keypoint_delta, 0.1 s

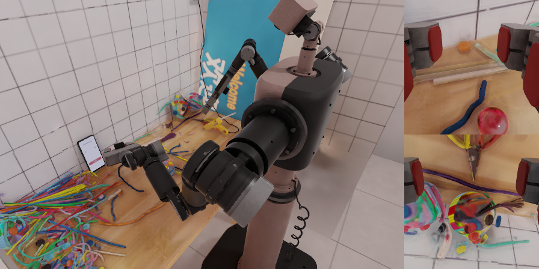R 34 683 1279, -45 87 18, -37 0 -93, 106. L -404 740 959, -41 47 78, 88 0 47, 66. Camera 788, 0 56 83, 100 0 0

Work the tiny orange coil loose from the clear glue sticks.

R500500500500500501500500501 L500500500504500502496500498
